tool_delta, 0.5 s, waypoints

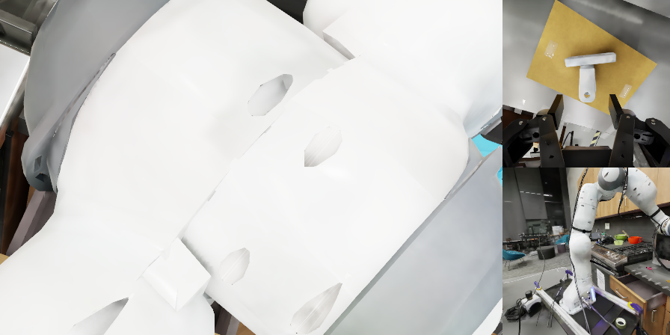R 401 780 427, 3 100 3, 100 -3 6, 59. Camera 1008, 27 86 43, 95 -30 0

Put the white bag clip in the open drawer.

R510504504501504498501
